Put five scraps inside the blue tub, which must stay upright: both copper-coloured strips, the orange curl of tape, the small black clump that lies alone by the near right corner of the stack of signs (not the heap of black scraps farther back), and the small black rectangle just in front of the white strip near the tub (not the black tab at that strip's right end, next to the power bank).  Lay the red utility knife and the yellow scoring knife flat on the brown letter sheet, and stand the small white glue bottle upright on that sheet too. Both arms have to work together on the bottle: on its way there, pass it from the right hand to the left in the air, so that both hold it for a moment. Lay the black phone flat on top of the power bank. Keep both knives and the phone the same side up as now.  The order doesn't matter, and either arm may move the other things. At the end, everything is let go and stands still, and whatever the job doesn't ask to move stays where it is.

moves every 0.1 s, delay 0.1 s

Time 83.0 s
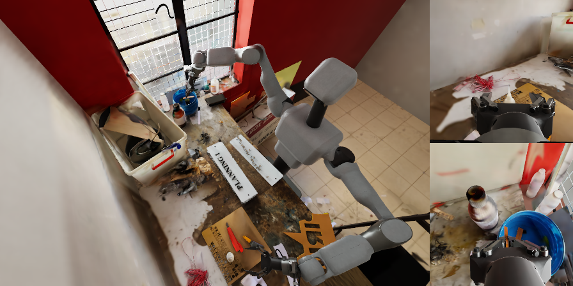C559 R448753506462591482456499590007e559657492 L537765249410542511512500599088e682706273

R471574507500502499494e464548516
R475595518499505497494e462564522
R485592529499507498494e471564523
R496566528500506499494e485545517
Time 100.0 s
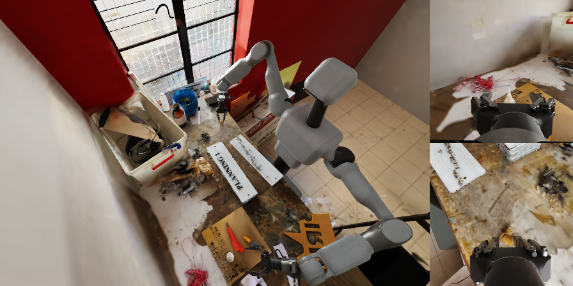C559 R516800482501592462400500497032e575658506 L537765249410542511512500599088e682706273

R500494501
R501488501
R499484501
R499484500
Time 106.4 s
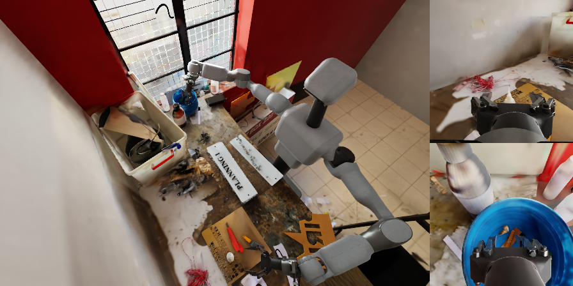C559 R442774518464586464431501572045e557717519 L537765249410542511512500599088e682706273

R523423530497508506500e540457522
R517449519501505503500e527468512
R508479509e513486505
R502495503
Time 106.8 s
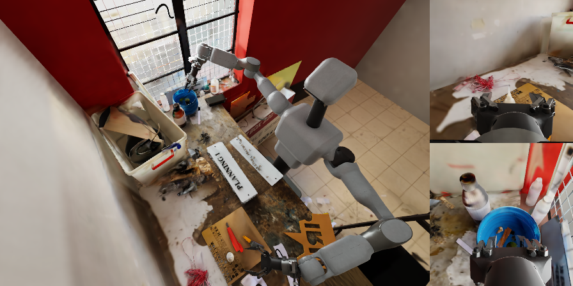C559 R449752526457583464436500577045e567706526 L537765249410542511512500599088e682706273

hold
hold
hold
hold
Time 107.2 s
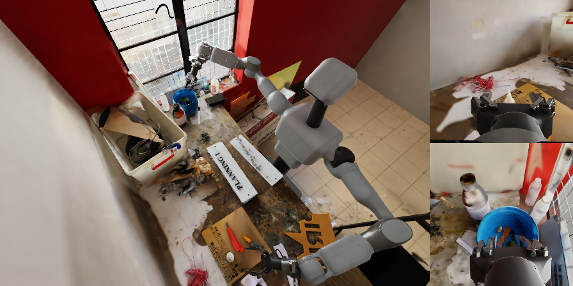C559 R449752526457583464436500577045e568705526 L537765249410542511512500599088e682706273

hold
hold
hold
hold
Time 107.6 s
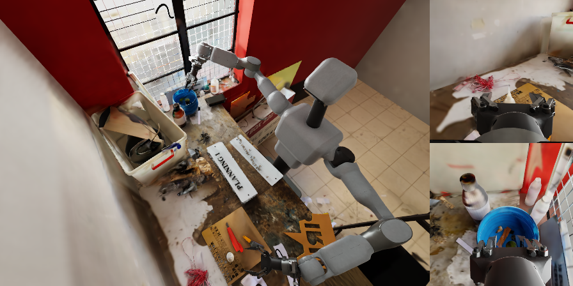C559 R449752526457583464436500577045e568705526 L537765249410542511512500599088e682706273

hold
hold
hold
hold
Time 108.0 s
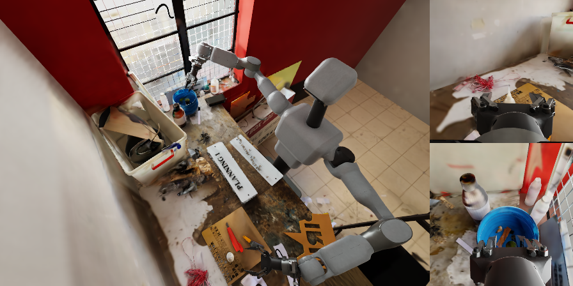C559 R449752526457583464436500577045e568705526 L537765249410542511512500599088e682706273

hold
hold
hold
hold
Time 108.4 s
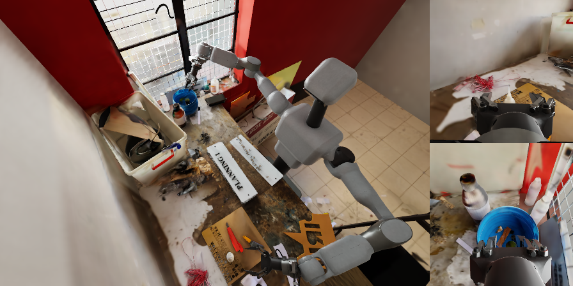C559 R449752526457583464436500577045e568705526 L537765249410542511512500599088e682706273

done
